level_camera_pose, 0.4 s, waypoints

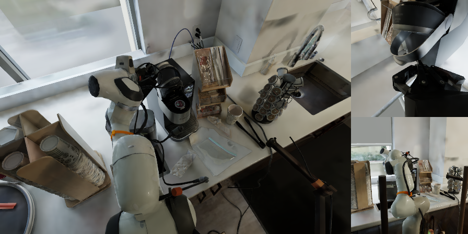R -108 569 659, 45 47 76, -60 79 -13, 0. Camera 958, 0 82 57, 100 0 0
R473642415545547576440579487000

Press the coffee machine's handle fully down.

R478639408545546576452585478000
